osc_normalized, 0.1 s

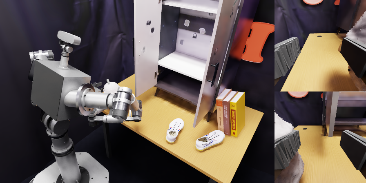R 502 -110 177, 99 4 -10, 4 -100 0, 70. L 498 110 171, 99 -2 -11, -2 -100 -1, 71. Base. Camera -328 -973 1033, 62 55 -56, 66 -75 0

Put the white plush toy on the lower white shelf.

[0.000, 0.000, 0.000, 0.000, 0.000, 0.000, -1.00, 0.000, 0.000, 0.000, 0.000, 0.000, 0.000, -1.00, 0.000, -0.031, 0.000]
